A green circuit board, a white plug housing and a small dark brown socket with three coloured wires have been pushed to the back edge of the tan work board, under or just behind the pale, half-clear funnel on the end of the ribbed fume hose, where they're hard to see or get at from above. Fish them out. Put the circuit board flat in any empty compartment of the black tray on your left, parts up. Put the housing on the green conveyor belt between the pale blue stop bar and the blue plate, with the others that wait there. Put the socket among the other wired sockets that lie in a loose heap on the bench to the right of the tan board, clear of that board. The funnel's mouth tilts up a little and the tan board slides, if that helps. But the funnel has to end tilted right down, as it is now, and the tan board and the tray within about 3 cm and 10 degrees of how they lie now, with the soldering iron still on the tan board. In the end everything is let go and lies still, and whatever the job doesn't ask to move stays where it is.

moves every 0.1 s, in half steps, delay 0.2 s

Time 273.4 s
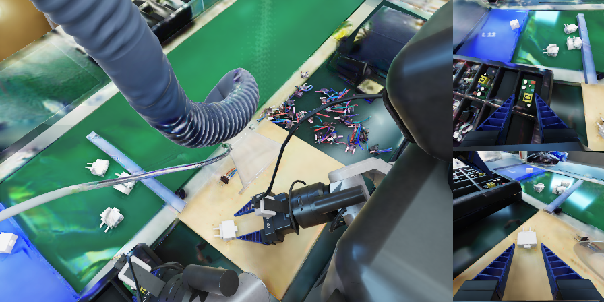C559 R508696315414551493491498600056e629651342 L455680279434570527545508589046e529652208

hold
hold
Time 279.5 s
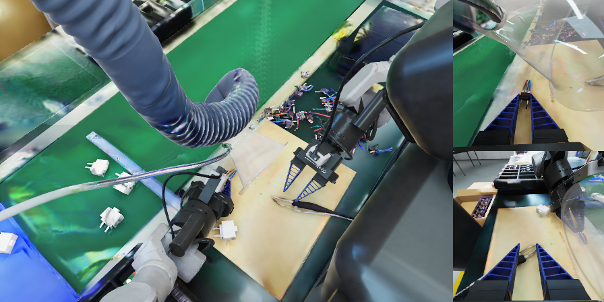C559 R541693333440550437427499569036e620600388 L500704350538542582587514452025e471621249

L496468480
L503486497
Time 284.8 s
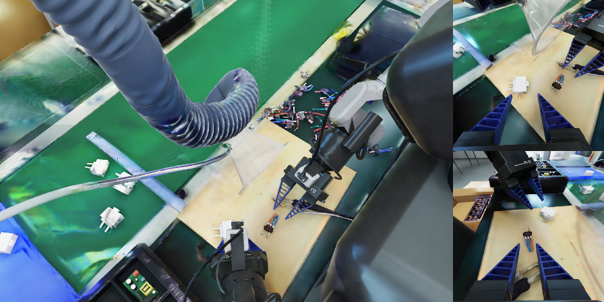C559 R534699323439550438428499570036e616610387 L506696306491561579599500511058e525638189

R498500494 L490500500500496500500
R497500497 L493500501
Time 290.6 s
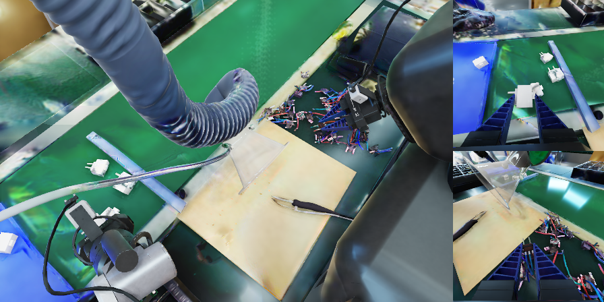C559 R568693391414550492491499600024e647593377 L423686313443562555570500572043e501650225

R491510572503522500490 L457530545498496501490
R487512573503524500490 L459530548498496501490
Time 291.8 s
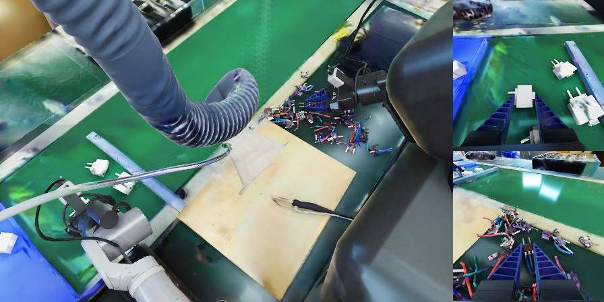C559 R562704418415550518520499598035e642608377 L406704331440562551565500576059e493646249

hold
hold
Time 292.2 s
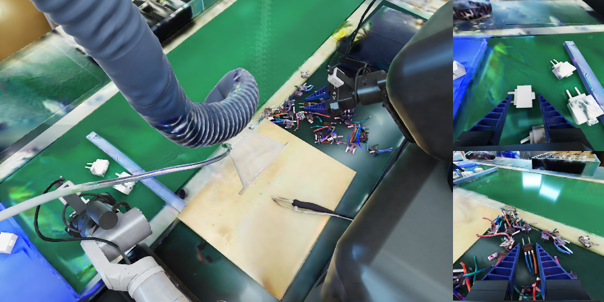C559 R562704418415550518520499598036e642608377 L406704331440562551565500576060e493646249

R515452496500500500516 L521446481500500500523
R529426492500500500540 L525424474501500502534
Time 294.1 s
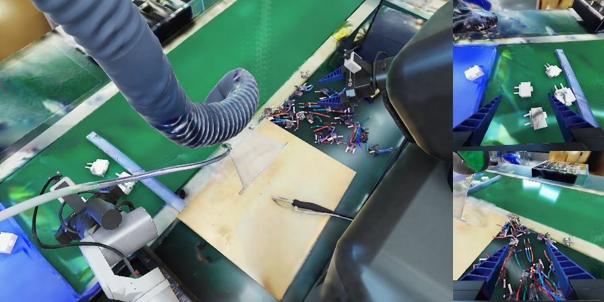C559 R569689417415550518519498598082e647592377 L412689325440561551565500576103e495648240

hold
hold
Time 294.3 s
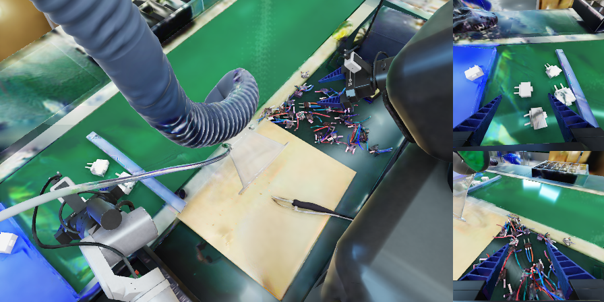C559 R569689417415550518519498598082e647592377 L412689325440561551565500576103e495648240

hold
hold
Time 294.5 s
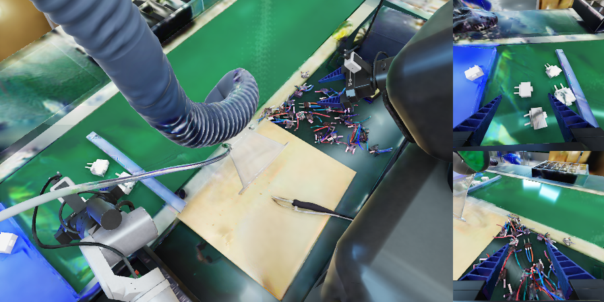C559 R569689417415550518519498598082e647592377 L412689325440561551565500576103e495648240

done
